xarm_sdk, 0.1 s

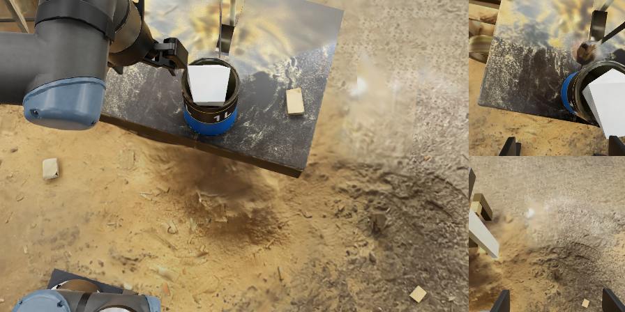R 377 -372 932, 47 -3 -88, -2 -100 2, 88. L 451 233 883, 13 -9 -99, 20 -97 12, 88. Camera 167 28 1586, 25 4 -97, 28 -96 4
right.set_servo_cartesian([377.1, -372.2, 932.4, 178.6, -28.2, -0.5])
right.set_gripper_position(850)
left.set_servo_cartesian([450.6, 232.6, 883.3, 173.3, -5.9, 12.4])
left.set_gripper_position(850)

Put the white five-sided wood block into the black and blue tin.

left.set_servo_cartesian([473.5, 151.9, 850.4, 178.9, 0.8, 16.6])
